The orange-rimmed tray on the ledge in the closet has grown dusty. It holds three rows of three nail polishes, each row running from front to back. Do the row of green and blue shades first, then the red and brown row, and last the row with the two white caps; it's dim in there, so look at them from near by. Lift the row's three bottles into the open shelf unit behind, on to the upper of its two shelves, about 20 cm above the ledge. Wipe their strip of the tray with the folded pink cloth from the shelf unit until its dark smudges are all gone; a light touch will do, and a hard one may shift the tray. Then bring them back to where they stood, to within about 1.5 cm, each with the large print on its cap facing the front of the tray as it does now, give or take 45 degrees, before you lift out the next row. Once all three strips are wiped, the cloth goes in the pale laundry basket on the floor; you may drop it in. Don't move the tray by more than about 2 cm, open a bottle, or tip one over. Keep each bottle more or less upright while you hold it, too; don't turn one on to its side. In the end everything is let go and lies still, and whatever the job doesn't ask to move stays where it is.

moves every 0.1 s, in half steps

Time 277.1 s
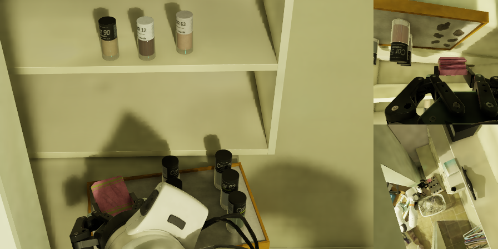C539 R473654393471543585406503467048e592650280

R504546486501502506490
R504538486501502506490
R502528488501502506490
R502524488499502506490
R502522488499502506490
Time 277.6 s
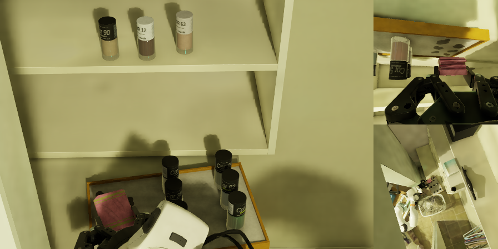C539 R473660392471543585406503467048e593652280

R502522488501502506490
R502522488501502506490
R504524488
R504518488
R504512488
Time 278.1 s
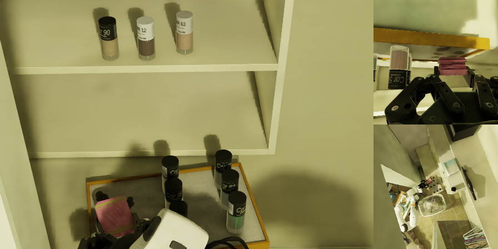C539 R473663392471543586406502467048e594653280

R504506488
R502504488
R503504490
R503502492
hold
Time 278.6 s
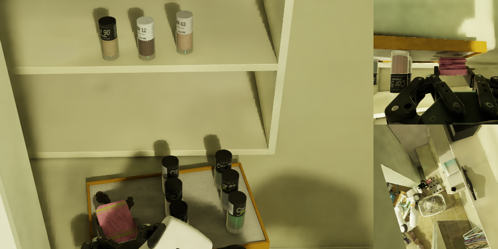C539 R473664391470542586406500467048e595653279

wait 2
R498496502
R498496502
R498496502
R498496502
R500496502
hold
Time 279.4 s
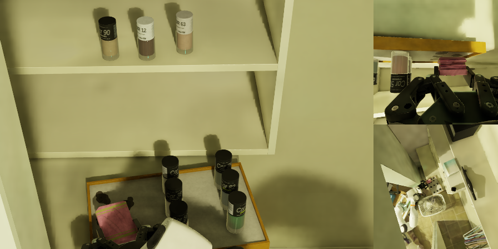C539 R473664391470542586405500467048e595652279

hold
hold
hold
hold
hold
hold
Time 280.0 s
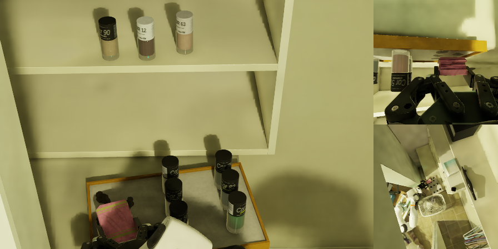C539 R474664391471542586405500468048e595652278

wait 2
R498510500
R498520502
R498528502
R497536504
R496530501
R492522497
R491516509
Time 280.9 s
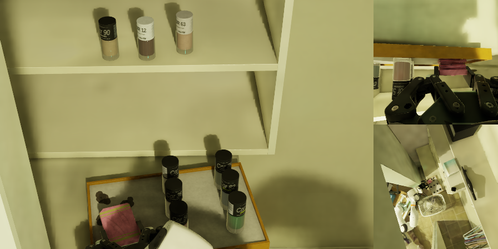C539 R474667392472542586405501469048e594653279

R487514522
R484514540500502500490
R482516554500504500490
R479516564498508500490
R479516566498512500490
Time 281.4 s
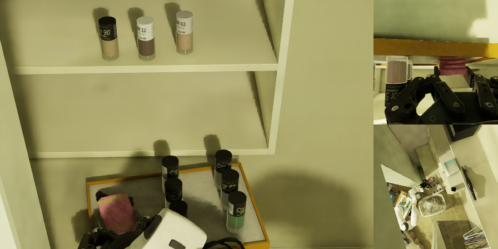C539 R472667399473541587405500470048e591653283

R483516562498514500490
R486516557498516498490
R493516539498514498490
R498516526499510496490
R502518514499508496490
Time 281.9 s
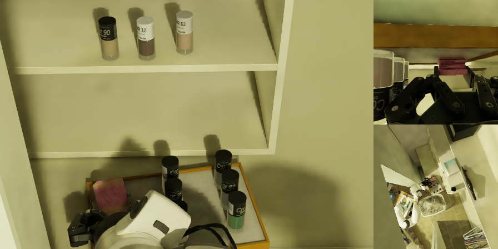C539 R470667406477541588403499475048e585653288

R505518509499506496490
R507518505499508496490
R510518503499510496490
R510514499498510498490
R513512496498510498490
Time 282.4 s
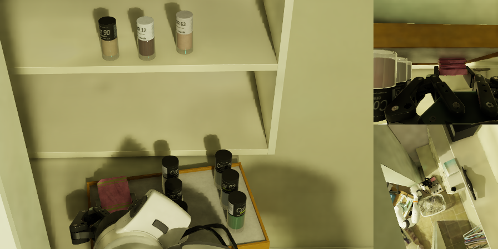C539 R471667407480541589402499478048e585652288

R513512478498504498490
R513512461498496498490
R516512446498492498490
R519514436498488498490
R518514430498486498490
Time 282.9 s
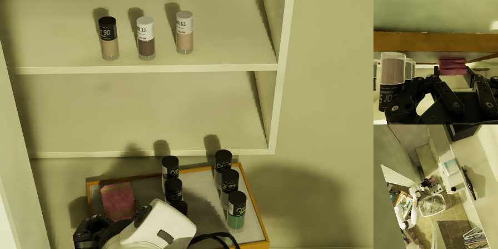C539 R473667402480541589403500477048e587651285

R514514425496486499490
R512514431496486499490
R507512434496488501490
R503512452496490501490
R499512464494490501490
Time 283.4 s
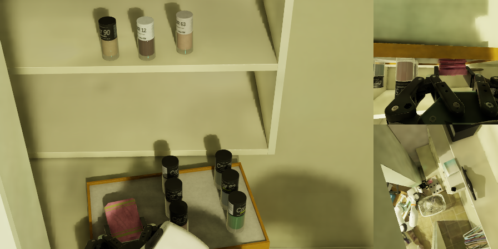C539 R475667394477540589403502474048e593650279

R498498473494492503490
R497484475494492503490
R499454476496492501490
R501428476496492499490
R505412478496494499490
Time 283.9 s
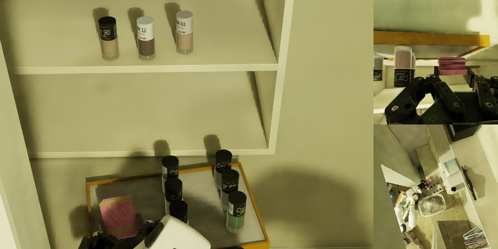C539 R474660391474541588404499472048e593649278

R508406483
R512424489
R511444491497498494490
R511470495497498494490
R510488497497498494490e503508505
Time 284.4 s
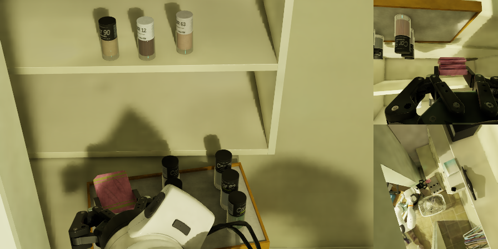C539 R474647389473540588404498471048e593647276

R510498499497498494490
R510502499497498494490
R510502499497498495490
R510502499497498495490
R508500499
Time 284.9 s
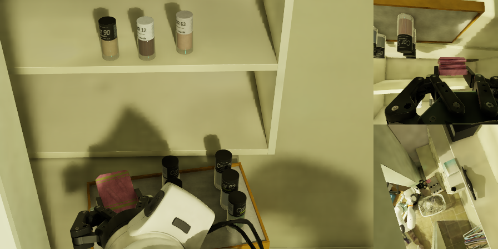C539 R475647389474541588404500472048e593647276

R504500499
hold
hold
hold
hold
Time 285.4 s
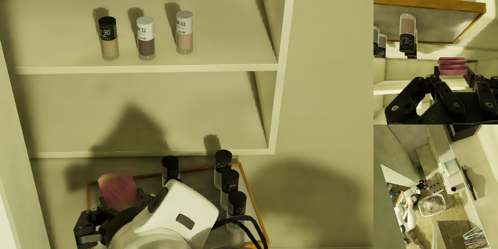C539 R476647389473542587404500471048e593648277

hold
hold
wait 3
R504484499
R505468495
R527454492498502498490
